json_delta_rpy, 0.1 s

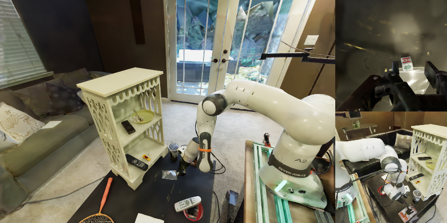R 498 -55 32, 31 16 -94, -44 90 0, 40. Camera 255 544 967, 40 -76 -52, -89 -44 -4

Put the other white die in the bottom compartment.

{}
